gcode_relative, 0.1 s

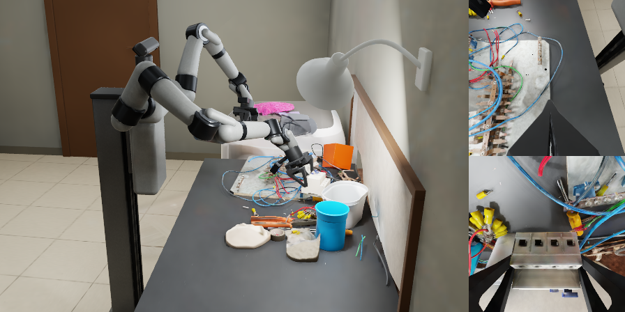R 575 -29 90, 49 -16 -85, 32 95 0, 74. L 311 282 177, -7 -70 -71, -100 10 0, 0. Camera 504 -1747 803, -11 93 -34, 99 11 0

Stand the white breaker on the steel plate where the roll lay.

T1 G91 G1 X-6.5 Y0.9 Z11.3 A-0.1 B0.1 C0.6 S33.6
